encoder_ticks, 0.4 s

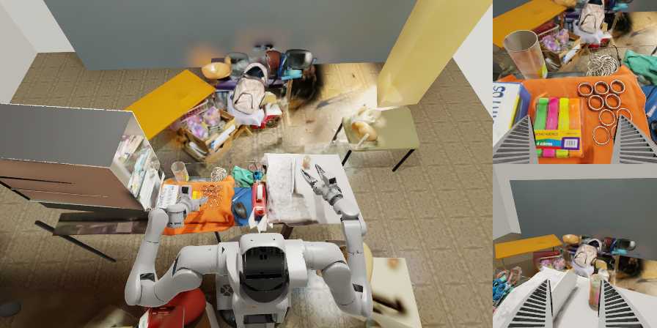R joints -105 -22 33 -146 30 -48 22, 493 -288 245, 88 29 -37, 31 -95 0, 71. L joints 97 42 -29 -143 -109 74 60, 401 305 141, 59 -5 -81, -8 -100 1, 119. Camera -189 46 1441, 52 -1 -86, -3 -100 -1
855,1803,2424,384,2392,1501,2299,71,3157,2528,1714,425,811,2884,2728,119

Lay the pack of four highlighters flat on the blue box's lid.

855,1804,2425,384,2392,1501,2300,73,3088,2754,1832,562,679,2778,2759,119
